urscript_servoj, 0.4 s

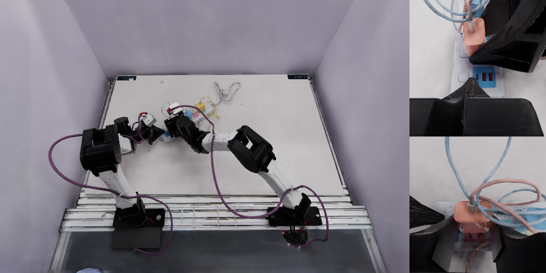R joints 54 139 93 29 15 5, 419 196 62, 76 59 -28, 62 -79 0, 42. L joints 12 108 38 37 61 30, 389 244 49, 58 -77 -27, -80 -61 1, 0. Camera -182 25 946, 51 2 -86, -1 -100 -2
servoj([0.9348, 2.4301, 1.6182, 0.5134, 0.2636, 0.0884]) # right
rq_move(125) # right
servoj([0.2158, 1.8823, 0.6567, 0.6384, 1.0575, 0.5199]) # left
rq_move(255) # left

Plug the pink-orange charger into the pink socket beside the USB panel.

servoj([0.9417, 2.4878, 1.5116, 0.7233, 0.2812, 0.0657]) # right
rq_move(255) # right
servoj([0.2169, 1.9050, 0.6501, 0.5697, 1.0074, 0.5413]) # left
